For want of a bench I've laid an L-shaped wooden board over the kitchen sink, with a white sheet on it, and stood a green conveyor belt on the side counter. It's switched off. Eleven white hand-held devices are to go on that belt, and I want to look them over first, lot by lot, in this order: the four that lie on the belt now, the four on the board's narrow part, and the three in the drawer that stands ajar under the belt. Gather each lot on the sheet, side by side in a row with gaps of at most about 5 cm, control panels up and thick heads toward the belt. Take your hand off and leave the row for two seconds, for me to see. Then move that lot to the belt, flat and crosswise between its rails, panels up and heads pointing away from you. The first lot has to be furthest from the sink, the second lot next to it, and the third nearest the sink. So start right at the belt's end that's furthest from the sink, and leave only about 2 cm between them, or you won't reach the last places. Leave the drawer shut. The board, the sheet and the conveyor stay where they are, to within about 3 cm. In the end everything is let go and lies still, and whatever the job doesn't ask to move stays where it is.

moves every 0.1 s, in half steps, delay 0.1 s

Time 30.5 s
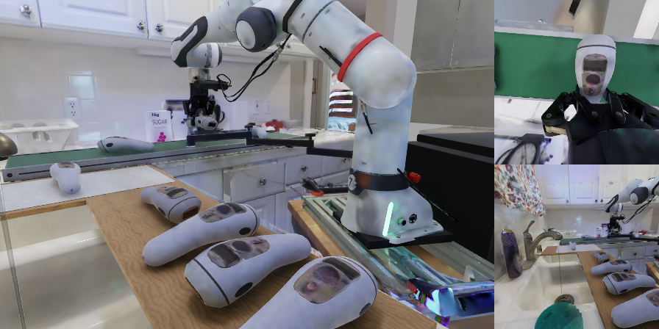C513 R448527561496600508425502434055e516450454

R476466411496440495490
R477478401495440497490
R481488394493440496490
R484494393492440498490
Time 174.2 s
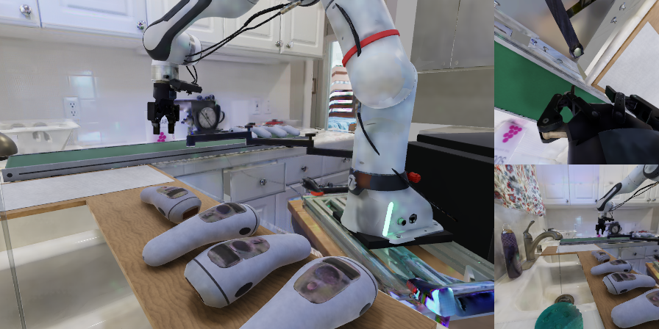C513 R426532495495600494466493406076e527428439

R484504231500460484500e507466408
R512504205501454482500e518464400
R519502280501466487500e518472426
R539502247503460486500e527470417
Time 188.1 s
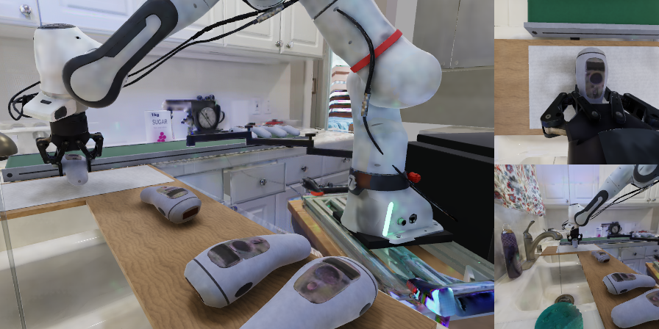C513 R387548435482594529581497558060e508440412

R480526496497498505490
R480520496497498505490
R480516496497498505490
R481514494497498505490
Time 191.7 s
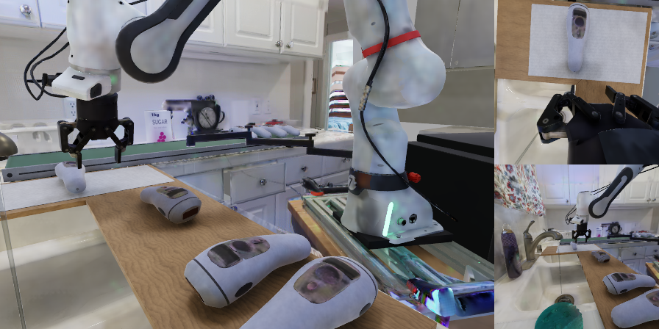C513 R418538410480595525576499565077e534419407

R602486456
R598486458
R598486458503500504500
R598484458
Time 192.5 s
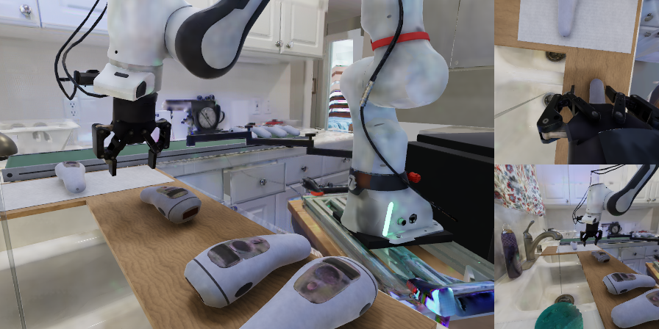C513 R443537394480595524574498567077e550412407

R570486477503502506500
R560486483503502506500
R551486487503502506500
R545488488502502505500
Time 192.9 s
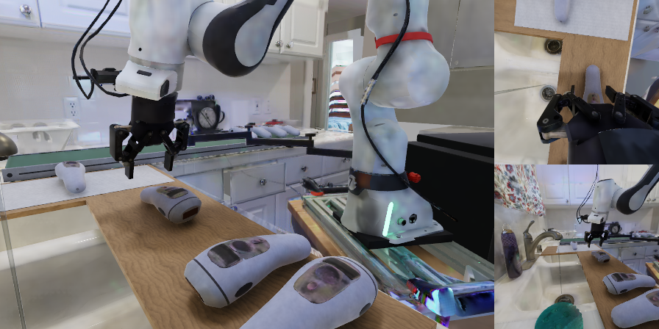C513 R451537390479595524573499568077e557410407

R542488491502502505500
R536488492502504505500
R531488494502504505500
R527488497502504505500
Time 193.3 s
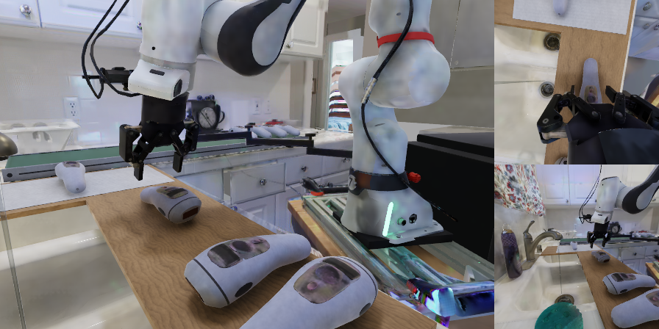C513 R456537387479595524572499569077e560409407

R525488496502504505500
R524490497502504505500
R524490497502504505500
R518490501503504504500
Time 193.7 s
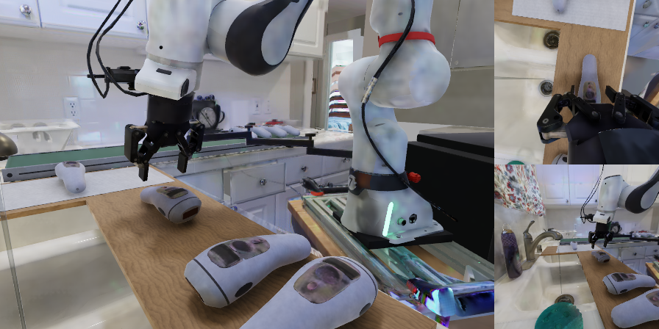C513 R459537386479595524572499569077e562409408

R512488502503504504500
R509488505503504504500
R508488507503504504500
R508490507503504504500
R508490507503504504500
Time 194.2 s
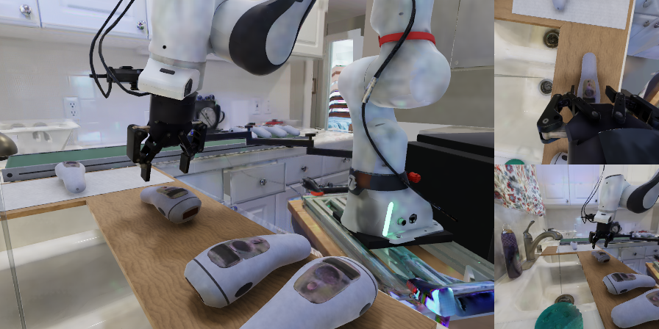C513 R459537385478595524572499569077e563409408

R508490507503504504500
R508492507
R505494507
R502498505
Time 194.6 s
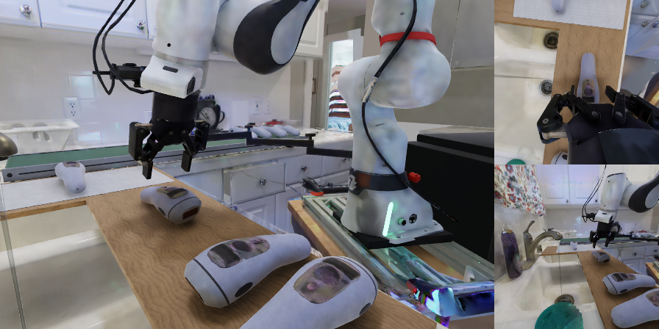C513 R460536385477594524573500568077e565409408

R500500504
hold
hold
hold
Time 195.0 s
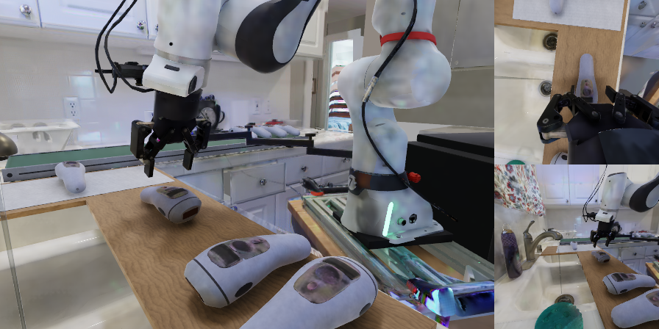C513 R460535386477594525574500568077e565409409

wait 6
R495518502
R491534504
R489550508
R484560507
R481564506
R481566506
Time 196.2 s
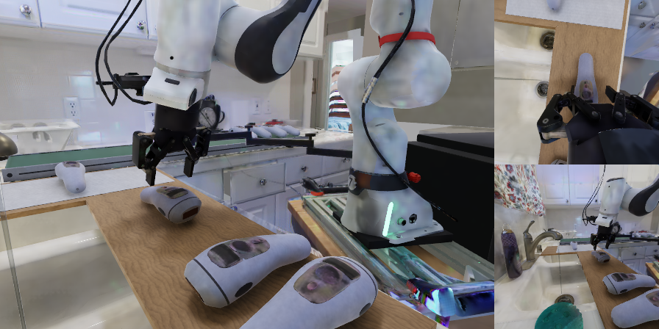C513 R460542388478594527573498568077e560409408

R481566506
R478564506
R480554503
R478544502
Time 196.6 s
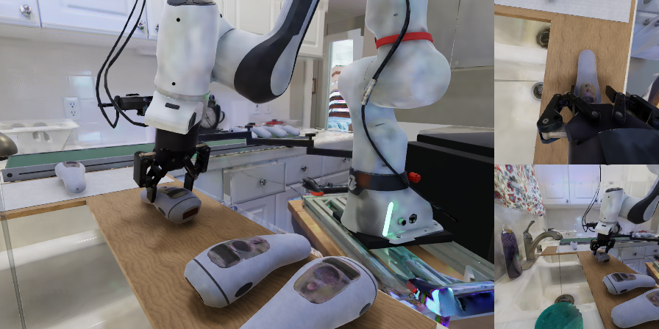C513 R460549389478594527573498568077e554411406

R480528498
R481516497
R482508495
R484504496495500504500
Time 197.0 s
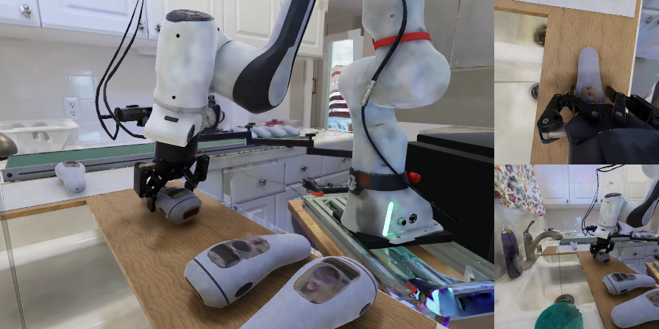C513 R459553390479594527573497568077e550412405

R484504496495500504460
R488504498496500503460
R492504498497500501460
R496504498500500500460
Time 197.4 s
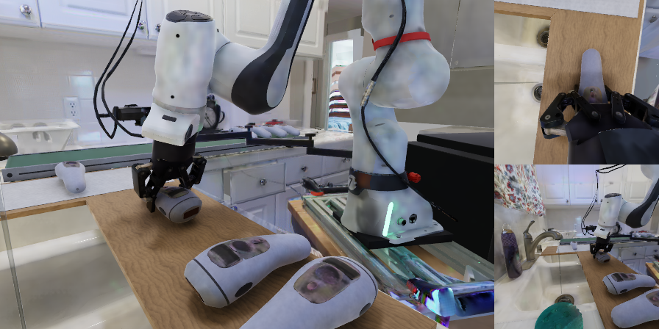C513 R458553389477594525573500568062e550412405

R498504499500500500460
R498504499500500500460
R498504499500500500460
R498504499
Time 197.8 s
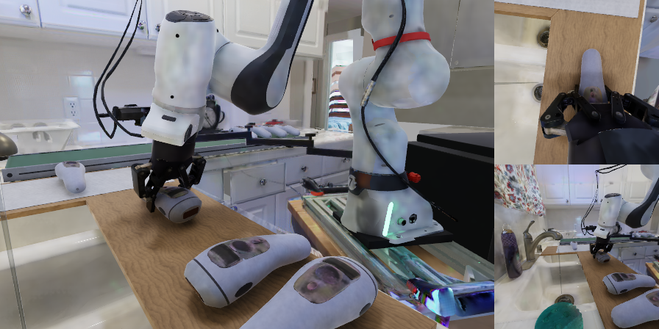C513 R457553389477594525573500568062e550412405

R498504499
R498504499
R498504499
R500490496
R503476495
R504434497500502500490
R504392502500506500490
R507396504
R513412505
R521444503
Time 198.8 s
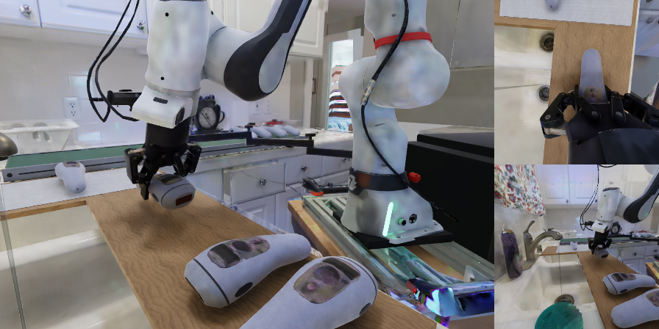C513 R455545389477594525576501565062e554411406

R526468503
R529480502501498494490
R530484500501498494490
R523482499
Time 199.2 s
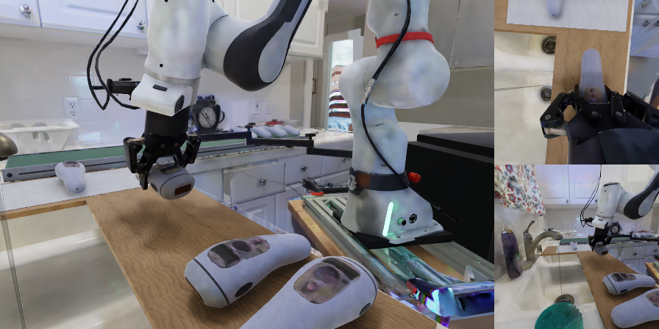C513 R456542390477594526576500565062e558410407

R517482498
R510486499
R504494500
hold
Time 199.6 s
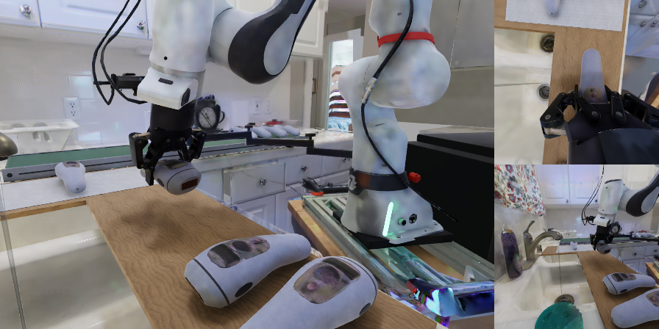C513 R458539389478594526575500566062e561409408

R497504501
R495506502
R493504501
R493504501
R493504501
R493504501
R494504499
R494504499
R494504499
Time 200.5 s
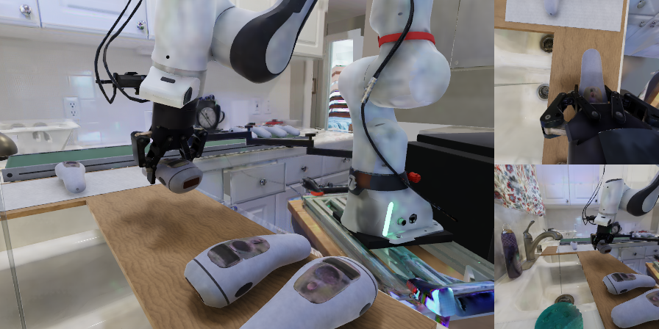C513 R459539390478594526575499566062e562409408

R494502499
R495500497
R495500497
hold
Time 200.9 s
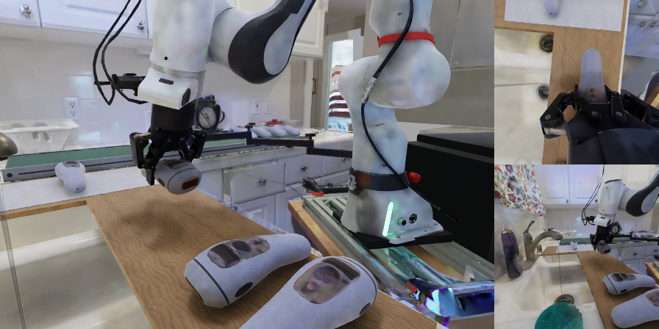C513 R458540390478594526575499566062e561409408

hold
hold
R497490510499516502490
R492478518500532500490
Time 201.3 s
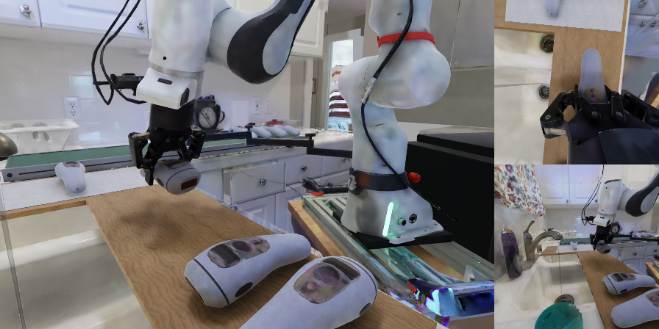C513 R458540390478594526576500565062e560409408

R487472532500548500490
R484470541502556501490
R481476547502558501490
R480482548503560499490
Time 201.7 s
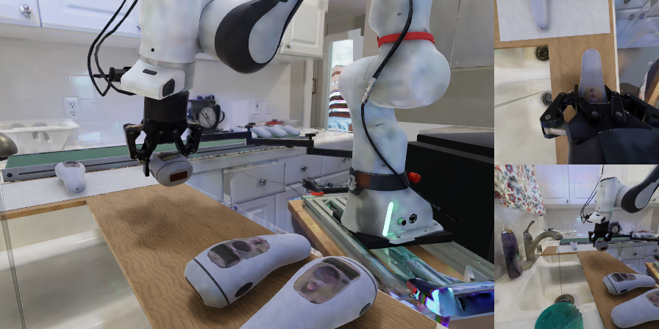C513 R455535394484594530588501547062e560409408

R479490550501562498490
R477492549501562498490
R477494549503562499490
R477496549503562499490
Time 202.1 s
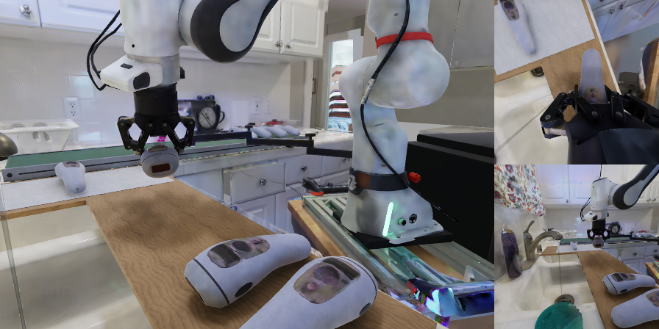C513 R453534400492594532597500523062e556410408

R478496547504562497490
R477496547502562496490
R477494547502562496490
R476494548503562499490
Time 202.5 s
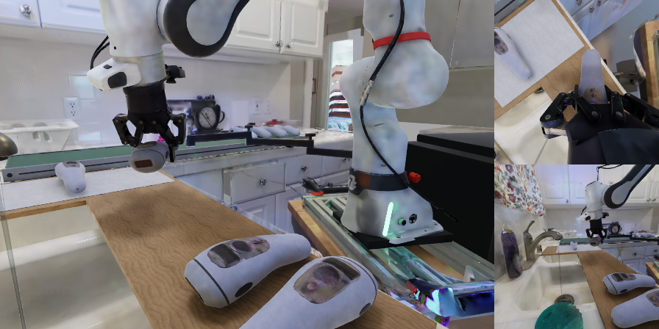C513 R450533407502594533600500495062e550412407

R476494548503562499490
R478494547504562497490
R479494546504562497490
R478494545502562496490
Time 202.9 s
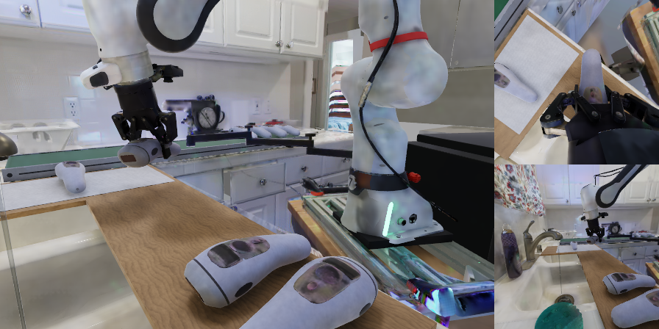C513 R446532415512594531593500464062e544414408

R478494545502562496490
R478492545502562496490
R478492545504562497490
R478492545504562497490
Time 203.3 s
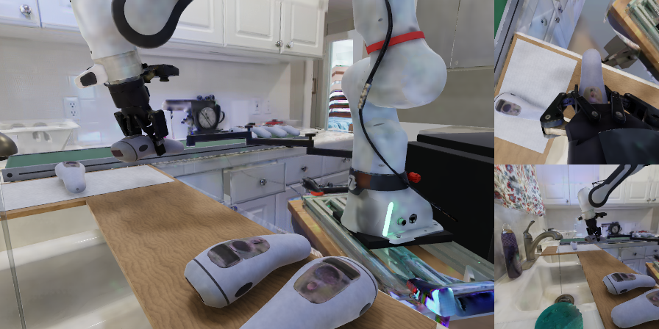C513 R442532422520595525579499439062e537416408

R479492543502562496490
R479492543503562495490
R478492545503562495490
R478492545503562495490
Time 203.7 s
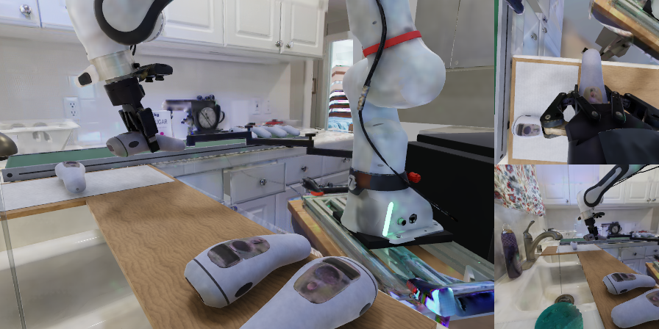C513 R439531428527595518559499419062e532419410

R476492544502564496490
R477492542502564496490
R479492543503562495490
R479492543501562494490
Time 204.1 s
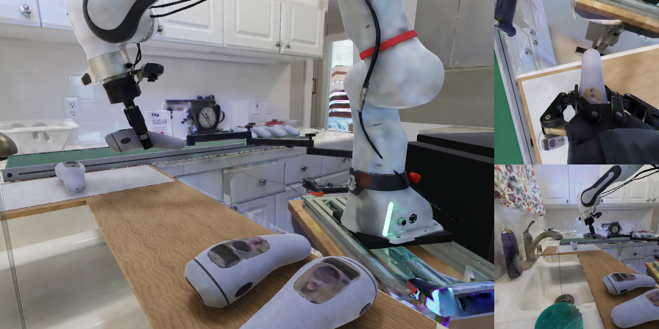C513 R436530434530595511536499407062e527423411

R480492541501562494490
R477492542501562494490
R479492543501562494490
R477490542501562494490
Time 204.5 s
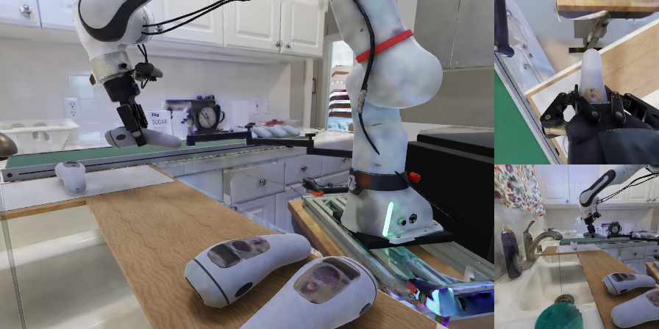C513 R432530441532595501509498400062e522426414

R478490540501562494490
R478490540501562494490
R480492541501562494490
R480492541501562494490
